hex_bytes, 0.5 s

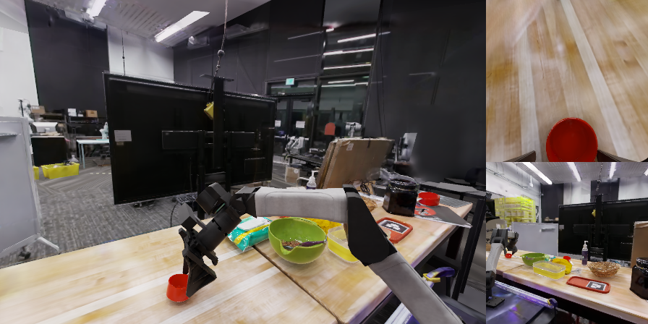R -117 377 419, -68 66 -31, -38 4 92, 73. Camera 422, 1 18 98, 100 -4 0

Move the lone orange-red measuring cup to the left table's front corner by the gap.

7E98028977FA808806041
